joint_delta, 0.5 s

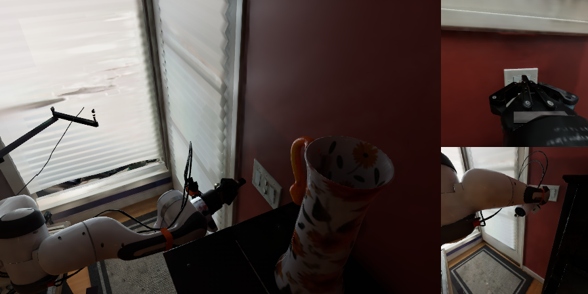R joints -67 66 83 -93 116 163 -92, 832 -45 416, 92 37 13, -12 -5 99, 1. Camera 551 -798 1178, 20 77 -60, 97 -25 1

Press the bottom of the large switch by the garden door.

R520513490536471514522499
